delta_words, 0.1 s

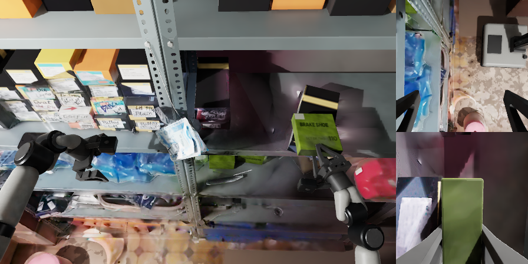R 330 722 434, -29 2 96, 0 -100 2, 36. L -300 735 402, 44 90 -1, -2 0 -100, 89. Base. Camera 816, -3 82 58, 100 4 0

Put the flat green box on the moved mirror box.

R right 2 down 2 away 4 tipaway 0 close 36 L right 0 close 1
